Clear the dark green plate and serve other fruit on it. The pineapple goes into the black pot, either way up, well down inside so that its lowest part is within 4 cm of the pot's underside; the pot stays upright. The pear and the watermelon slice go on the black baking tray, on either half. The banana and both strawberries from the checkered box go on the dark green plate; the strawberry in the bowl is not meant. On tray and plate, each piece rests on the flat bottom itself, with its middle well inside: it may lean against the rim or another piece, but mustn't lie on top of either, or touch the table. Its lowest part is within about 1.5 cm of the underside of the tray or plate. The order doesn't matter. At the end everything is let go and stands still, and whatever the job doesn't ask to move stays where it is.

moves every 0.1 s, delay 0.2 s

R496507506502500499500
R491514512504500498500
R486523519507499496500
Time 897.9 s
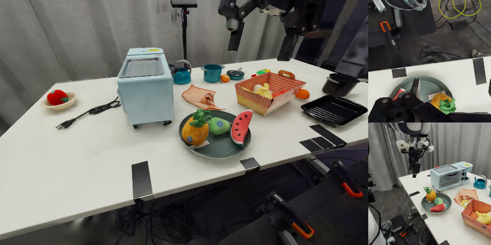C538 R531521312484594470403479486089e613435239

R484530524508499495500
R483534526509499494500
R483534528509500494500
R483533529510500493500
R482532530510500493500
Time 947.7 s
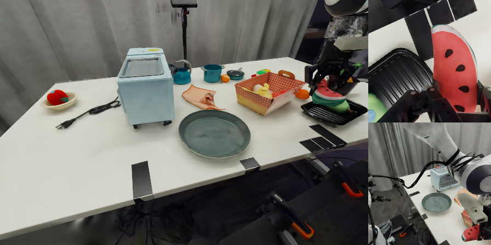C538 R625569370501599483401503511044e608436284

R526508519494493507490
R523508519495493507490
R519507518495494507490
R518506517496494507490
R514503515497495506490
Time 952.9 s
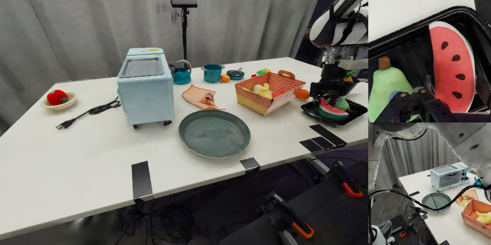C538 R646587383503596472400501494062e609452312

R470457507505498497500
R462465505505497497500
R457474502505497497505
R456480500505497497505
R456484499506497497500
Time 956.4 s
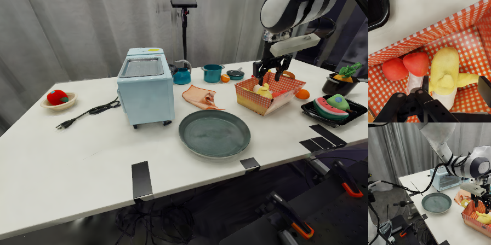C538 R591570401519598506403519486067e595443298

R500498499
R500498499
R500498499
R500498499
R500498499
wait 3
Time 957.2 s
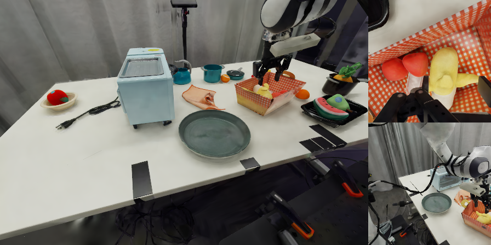C538 R591570401519598506403519486067e595442297

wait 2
R503509501500497499506
R506518501501495497506
R509531503501495498505
R510541505501497498500
R511546507
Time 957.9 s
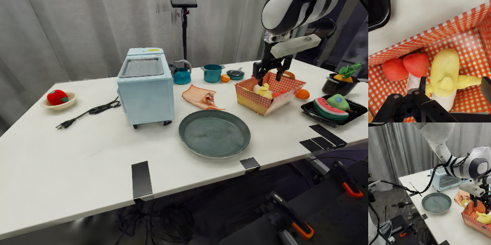C538 R592572400520598508404521483073e594443299

R512546509
R511538510
R510530510
R508519510
R506512510
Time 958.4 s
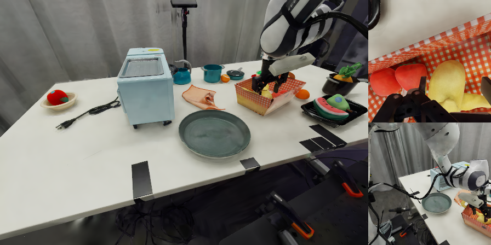C538 R594586400520598508404522482073e593447304

R505507510
R504505510
R504504510
R504504510
R504505510500500500460
R503505508500500500460
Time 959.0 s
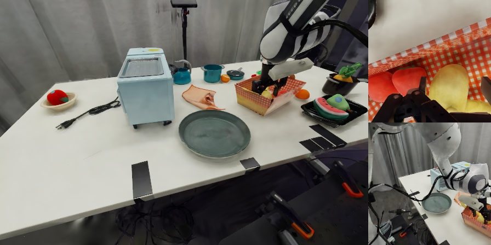C538 R595588400520598508404522482073e592449307

R502504505500499500460
R500503502500499500460
R499500500499499500460
R498500500499499500460
R498488499499498501460
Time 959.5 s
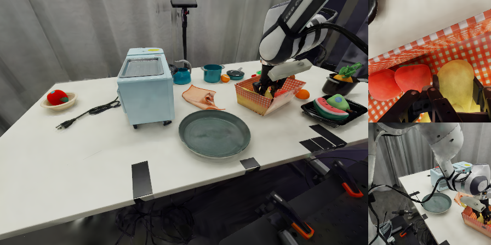C538 R596589402521597508404522483044e592450308

R498476498499498501460
R494458494499497501490
R490441488498495501490
R484437480498495502490
R480439473498494502490
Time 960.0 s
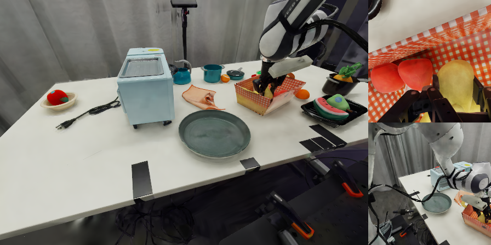C538 R595583404521597509405522480044e593448305

R475450465498495502490
R473461458497495502490
R470471454497495501490
R469476452497494501490
R468480451497495501490
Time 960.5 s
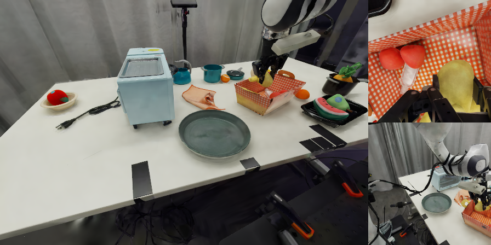C538 R586566399518598510406520473044e596440294

R468483451498495501490
R469486451498496501490
R469489451498497501490
R469492451498497501490
R469494451498498501490
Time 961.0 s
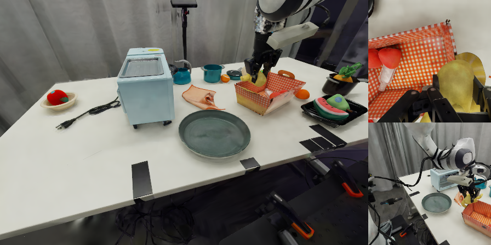C538 R571561387515598510409518464044e596437284

R469497451498498501490
R469498451498498501490
R469500452498498501490
R469501452498497501490
R470503453498498501490
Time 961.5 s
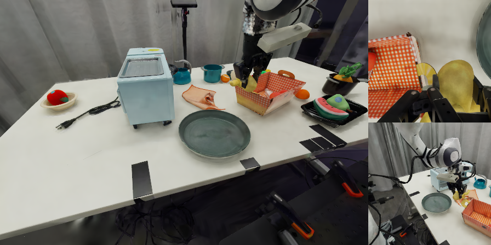C538 R557561375514598510411517458044e596435279

R470505454499498501490
R470506455499498502490
R470508456499498502490
R470509457499498502490
R470511458499498503490
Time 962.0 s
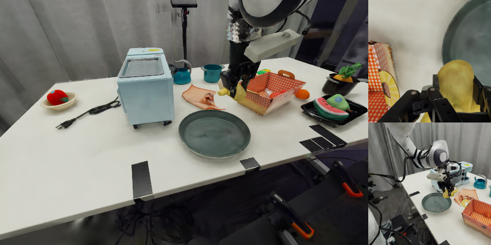C538 R544564363513599510414516452044e594435276

R470513459499498503490
R470515460499498503490
R480512469
R482513471498500502490
R484513474498500502490
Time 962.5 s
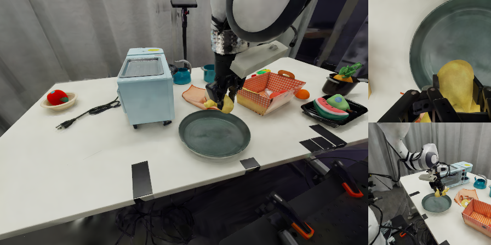C538 R533568352511599511417515447044e592435275

R484513475
R488511478499501502490
R490510480
R492509481499501501490
R493508482
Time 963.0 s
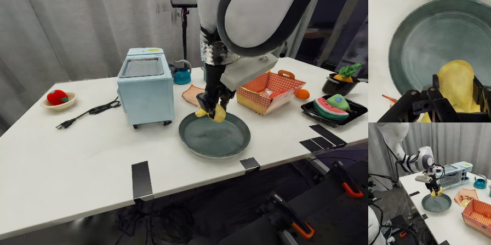C538 R527572347510599510418514444043e589435276

R494507483
R495506485499501501490
R496506486
R496506486
R496505486
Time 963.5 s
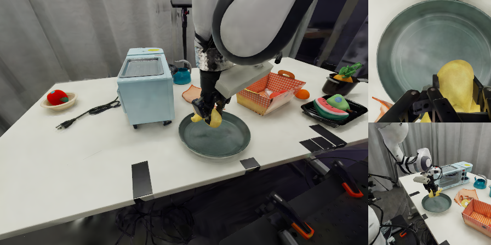C538 R524574344509599510419513443043e588436277

R498504488
R500503490
R501502491
R501501492
R502501492
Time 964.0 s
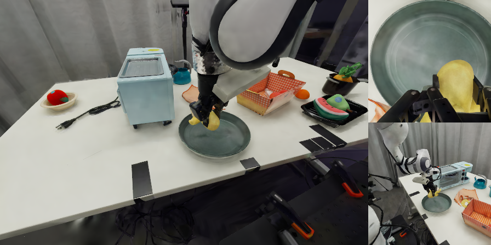C538 R523575343509599510419513443043e587436277

R502501492
R502500493
R502499496
R502498498
R502497499
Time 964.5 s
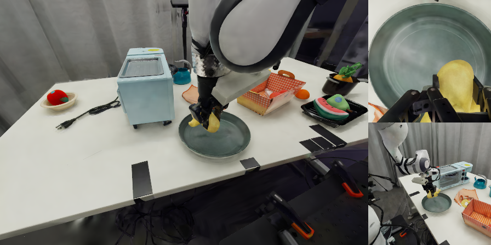C538 R523576341509599509418513444043e587436277

R502497500
R501497500
R501498500
hold
hold
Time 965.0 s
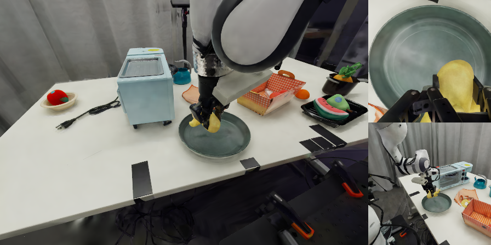C538 R523575341509599509418513445043e587436277

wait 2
R497511500500496500490
R495522501500494500490
R495531501500493500490
R496538503501493500490
R497536505501495499490
R498531506501496499490
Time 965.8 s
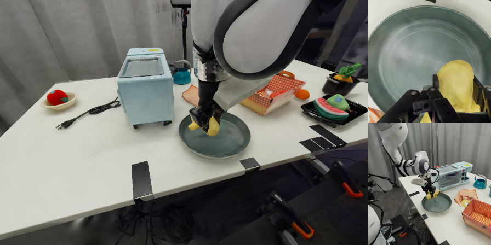C538 R522580340507599510420511442043e586437278

R497522506
R497514506
R496508506
R496505506
R496504506
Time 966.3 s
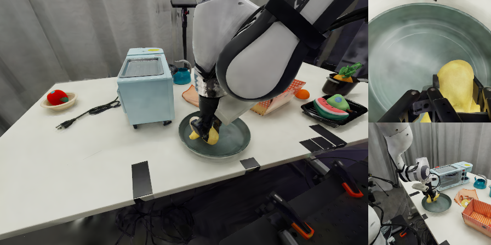C538 R523587340507599509421511439043e582439283

R496504506
R496505506501500499518
R496505505501500499518
R497504503500500499518
R498503502500500500511
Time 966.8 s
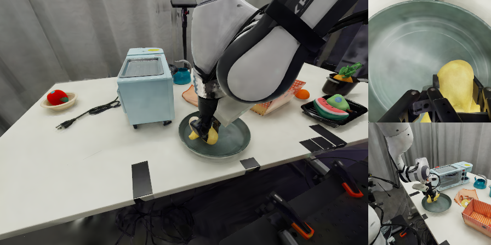C538 R522588341508599511422513439054e581440284

R499489499
R499477498
R504462500499503499500
R510450500498506497500
R519448505497509496505
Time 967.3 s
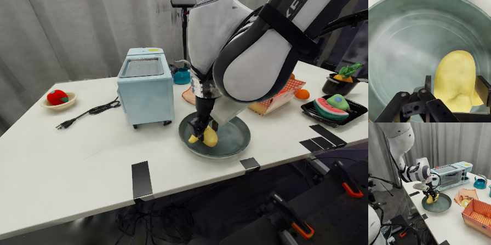C538 R521585343508599511421514441061e582439283

R525451508496509496505
R532460513496509496506
R536468517495510497500
R538474519495510497505
R538477520494510497500
